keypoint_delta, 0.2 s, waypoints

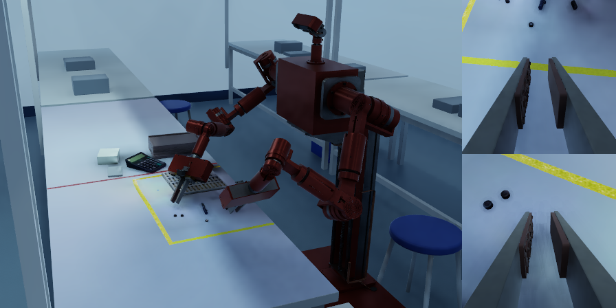R -203 808 1726, -38 69 -61, -82 5 57, 15. L 10 722 1473, -34 71 62, 88 0 47, 15. Camera 839, 0 34 94, 100 0 0

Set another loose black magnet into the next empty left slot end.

R516502452499502503505500497 L500500500504500502496500498
